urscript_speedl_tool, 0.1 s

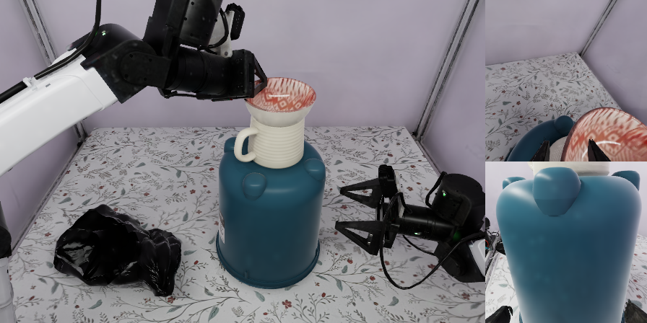R 191 475 424, -95 4 31, 32 2 95, 94. L 16 255 517, 61 45 65, 79 -34 -51, 32. Camera 651, -1 64 77, 100 1 0

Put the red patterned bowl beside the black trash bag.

speedl(in_tool([0.000, 0.000, 0.000, 0.00, 0.00, 0.00]), a=5) # right
rq_move(0) # right
speedl(in_tool([0.000, -0.004, -0.003, 0.00, 0.00, 0.00]), a=5) # left
rq_move(169) # left
